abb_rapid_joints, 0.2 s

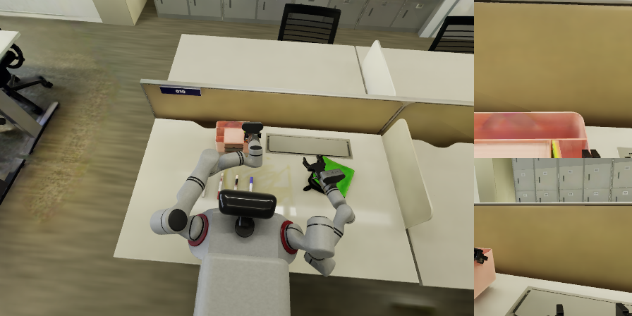R joints -9 121 -56 -104 -103 -61 120, 429 -316 160, 92 29 -27, 30 -95 0, 63. L joints -93 -112 143 43 149 62 -268, 586 -17 127, 79 4 -61, 6 -100 1, 2. Camera -191 26 1203, 49 2 -87, 8 -100 2
T_ROB_R: MoveAbsJ [-8.7,120.6,-56.4,-104.4,-102.8,-60.5,120.2], vmax, fine, tool0;
T_ROB_R: g_MoveTo 62.8;
T_ROB_L: MoveAbsJ [-93.3,-112.1,143.2,42.7,148.9,62.2,-267.6], vmax, fine, tool0;
T_ROB_L: g_MoveTo 2.0;

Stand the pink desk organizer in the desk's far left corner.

T_ROB_L: MoveAbsJ [-88.8,-107.6,144.5,49.8,150.2,63.5,-268.8], vmax, fine, tool0;
T_ROB_L: g_MoveTo 0.0;
